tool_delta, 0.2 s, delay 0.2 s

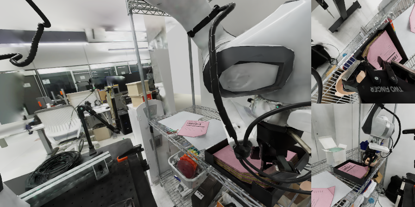R 243 271 246, 8 96 25, 31 -26 91, 45. Camera 342, -4 23 97, 99 16 0

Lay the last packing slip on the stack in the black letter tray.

R516545443501504484511
